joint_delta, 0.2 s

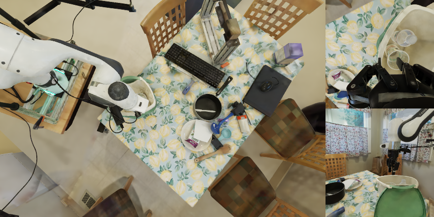R joints 4 15 -2 -122 -1 138 -41, 575 14 241, 1 -2 -100, -73 69 -2, 45. Camera 760 -58 1086, -5 14 -99, 94 33 0

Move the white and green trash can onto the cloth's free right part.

R495488491495521484550499
